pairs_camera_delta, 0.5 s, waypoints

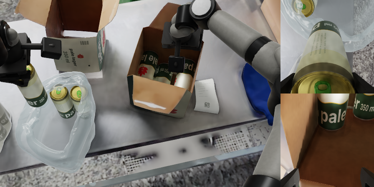R 133 -142 1029, 24 23 94, -96 -11 27, 63. L -283 -49 840, 0 46 89, 12 88 -45, 56. Camera 1100, 0 -44 -90

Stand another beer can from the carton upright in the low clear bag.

R: position x=+9 y=+20 z=+58 rotation rx=-1.7 ry=+4.4 rz=-3.6 grip=-1 | L: position x=+1 y=+5 z=+13 rotation rx=+0.9 ry=-0.2 rz=+0.0 grip=-11
